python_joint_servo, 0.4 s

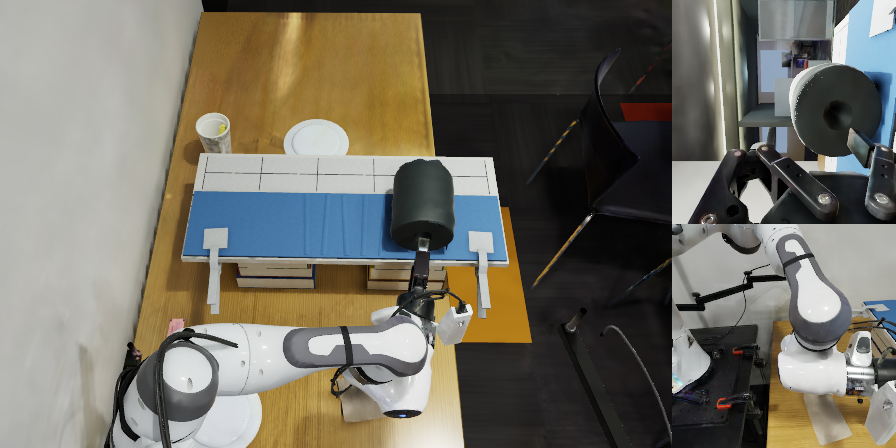R joints 55 75 -61 -133 -158 110 146, 645 -200 274, 98 -19 2, 2 0 -100, 78. Camera -24 -15 1369, 56 -1 -83, -1 -100 0
arm.servo_j([0.962, 1.317, -1.071, -2.320, -2.754, 1.920, 2.540])
arm.gripper.move(0.078)

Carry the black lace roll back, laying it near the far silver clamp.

arm.servo_j([0.975, 1.342, -1.084, -2.312, -2.777, 1.945, 2.566])
arm.gripper.move(0.077)
